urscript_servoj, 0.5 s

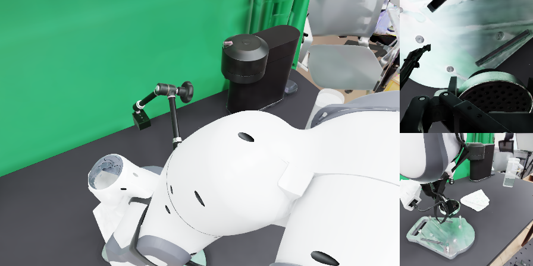R joints 60 16 -28 -137 -8 146 124, 423 219 95, 3 -23 -97, 100 9 1, 81. Camera 79 272 871, 59 -27 -76, -42 -91 0
servoj([1.0539, 0.2762, -0.4913, -2.3960, -0.1404, 2.5432, 2.1581])
rq_move(10)

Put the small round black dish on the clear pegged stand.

servoj([1.0984, 0.3862, -0.4261, -2.2919, -0.0502, 2.4920, 2.2921])
rq_move(128)
